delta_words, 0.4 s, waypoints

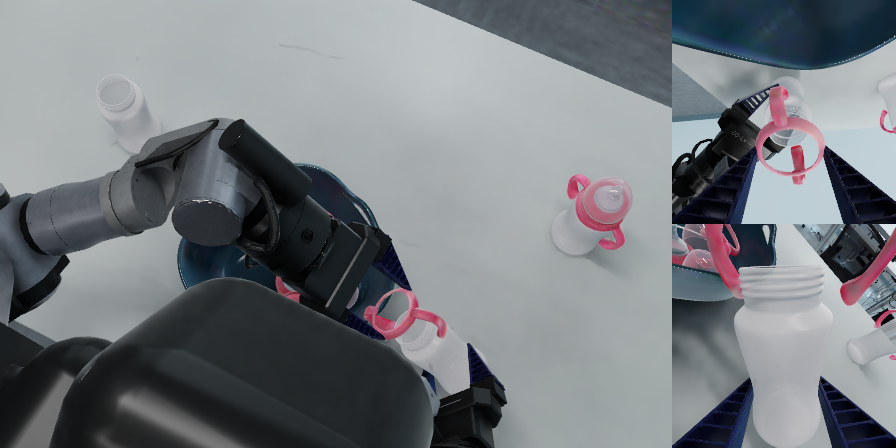R 147 961 130, 1 51 86, 81 -51 29, 60. L 64 861 174, 62 72 -31, 49 -5 87, 64. Camera 1037, 0 95 31, 100 0 0

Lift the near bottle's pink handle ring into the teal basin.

R right 0 close 40 L left 33 up 25 away 18 tipnear 1 ccw 1 tipright 1 close 40
